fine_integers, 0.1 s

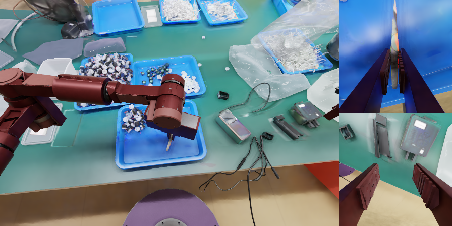R 451 -535 151, 0 0 -100, 55 -83 0, 43. L 413 -5 43, 0 0 -100, -31 -95 0, 9. Base. Head 0 60. Camera 185 0 610, 50 1 -87, 0 -100 -1
45085,-53514,15141,30048,9077,14,4276,41261,-456,4320,-30998,4909,-34,856,0,0,0,10,10484

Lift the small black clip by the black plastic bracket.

47420,-49638,14726,29516,10688,52,4190,41336,-387,8774,-30998,4909,-34,0,0,0,0,9,10479
